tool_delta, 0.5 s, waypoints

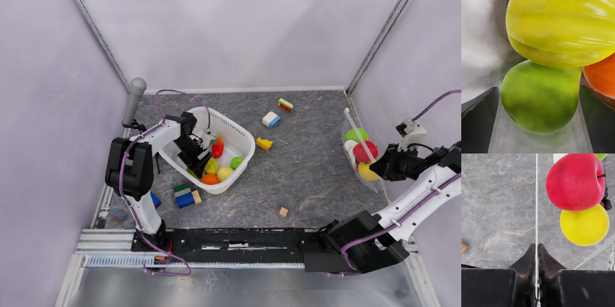R 424 614 300, -21 67 71, 98 16 15, 2. L -173 812 391, 31 94 -14, 60 -31 -73, 83. Camera 853, -3 87 50, 100 3 0

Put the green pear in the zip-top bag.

R515481503508500509498 L506502489500500500450
